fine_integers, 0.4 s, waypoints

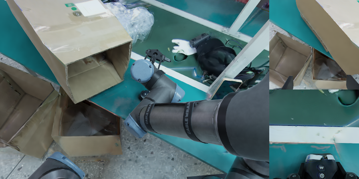R 536 -146 17, 46 -28 -84, -51 -86 0, 55. L 376 378 433, 49 2 -87, 0 -100 -3, 88. Camera 77 9 756, 46 -8 -88, -8 -100 4
53609,-14577,1680,27748,-7618,8093,5516,37599,37785,43308,-30162,67,-7812,8755

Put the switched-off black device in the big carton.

50981,-9396,6174,28987,-5111,9956,1518,37600,37785,43308,-30162,67,-7812,8760
